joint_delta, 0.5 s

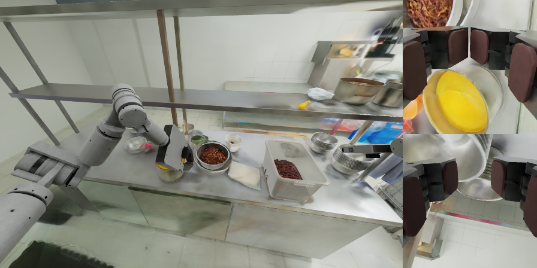R joints 134 -47 83 76 27 -72 1, 690 -909 193, 69 -29 -66, 24 96 -18, 47. L joints 5 82 132 88 -58 -111 -139, 567 64 220, 45 -26 -86, -85 15 -50, 14. Torso joints 351. Base. Camera 54 -1 769, 82 1 -58, 0 -100 -1

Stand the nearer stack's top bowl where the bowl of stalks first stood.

R536485478438498529485489 L500500500500500500500499 B500500500
